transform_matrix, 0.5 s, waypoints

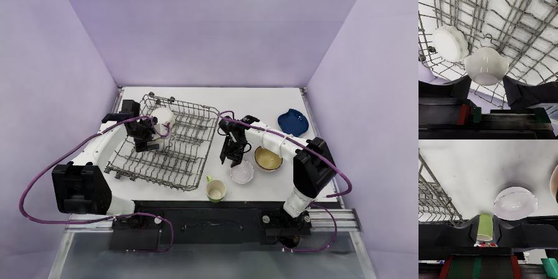R 224 -73 94, 4 11 -99, -28 -95 -12, 37. L 322 283 129, 31 -28 -91, -95 -13 -28, 82. Camera -111 12 857, 51 0 -86, 0 -100 0
right matrix: 0.958 -0.284 0.043 0.224 -0.287 -0.952 0.108 -0.073 0.011 -0.116 -0.993 0.094; gripper: 0.037
left matrix: 0.044 -0.951 0.305 0.322 -0.952 -0.133 -0.277 0.283 0.304 -0.278 -0.911 0.129; gripper: 0.082

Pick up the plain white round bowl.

right matrix: 0.962 -0.270 -0.030 0.224 -0.272 -0.955 -0.122 -0.081 0.005 0.125 -0.992 0.087; gripper: 0.038
left matrix: 0.074 -0.981 0.180 0.315 -0.993 -0.088 -0.073 0.295 0.088 -0.173 -0.981 0.102; gripper: 0.070
